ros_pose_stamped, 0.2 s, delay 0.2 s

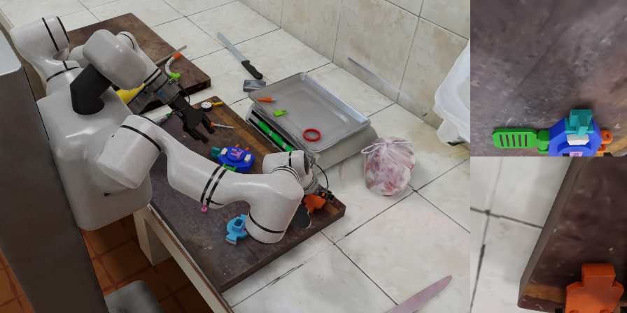R 461 -243 63, 57 22 -79, -37 93 -1, 59. L 319 71 116, 39 -59 -71, 84 55 1, 38. Camera -221 -833 1010, 42 60 -68, 82 -58 0
right_pose: {position: {x: 0.4605, y: -0.2426, z: 0.0630}, orientation: {x: -0.182, y: 0.929, z: 0.056, w: 0.317}}
right_gripper: {position: 0.0585}
left_pose: {position: {x: 0.3192, y: 0.0714, z: 0.1163}, orientation: {x: 0.441, y: 0.812, z: -0.181, w: 0.338}}
left_gripper: {position: 0.0375}

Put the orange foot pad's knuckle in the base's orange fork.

right_pose: {position: {x: 0.4663, y: -0.2398, z: 0.0553}, orientation: {x: -0.183, y: 0.928, z: 0.057, w: 0.318}}
right_gripper: {position: 0.0589}
left_pose: {position: {x: 0.3190, y: 0.0713, z: 0.1161}, orientation: {x: 0.441, y: 0.811, z: -0.180, w: 0.339}}
left_gripper: {position: 0.0373}
